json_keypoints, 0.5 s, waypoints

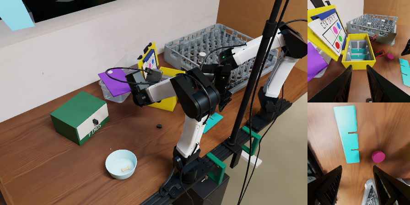R 169 -94 72, 5 -2 -100, 100 1 5, 65. L 345 110 164, 45 -79 -42, -87 -49 -1, 30. Camera -356 698 881, 58 -48 -66, -63 -77 0
{"right": {"points": [162.8, -91.8, 191.6, 126.8, -94.7, 69.5, 211.8, -94.1, 74.0]}, "left": {"points": [291.4, 205.0, 215.0, 323.1, 98.1, 164.0, 366.9, 122.7, 164.4]}}

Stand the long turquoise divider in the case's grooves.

{"right": {"points": [153.2, -96.1, 173.3, 111.7, -100.7, 52.9, 197.1, -92.8, 53.7]}, "left": {"points": [291.2, 204.7, 214.8, 322.8, 97.9, 163.7, 366.8, 122.5, 164.2]}}
